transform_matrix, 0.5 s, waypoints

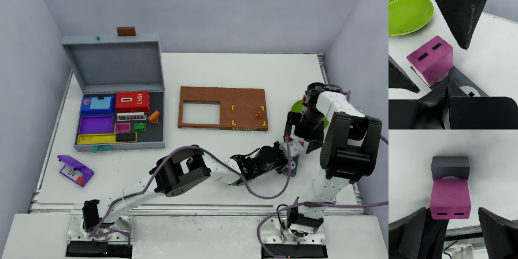R 280 -356 71, -1 0 -100, -30 -95 0, 73. L 256 -341 43, 45 -87 -19, -89 -46 1, 0. Camera -166 6 976, 49 0 -87, 1 -100 0
right matrix: 0.954 -0.301 -0.005 0.280 -0.301 -0.954 -0.001 -0.356 -0.005 0.002 -1.000 0.071; gripper: 0.073
left matrix: 0.092 -0.888 0.450 0.256 -0.166 -0.460 -0.872 -0.341 0.982 0.006 -0.189 0.043; gripper: 0.000

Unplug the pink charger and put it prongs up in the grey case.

right matrix: 0.953 -0.303 -0.001 0.282 -0.303 -0.953 0.001 -0.354 -0.001 -0.001 -1.000 0.069; gripper: 0.035
left matrix: 0.109 -0.880 0.462 0.255 -0.188 -0.475 -0.860 -0.337 0.976 0.007 -0.217 0.036
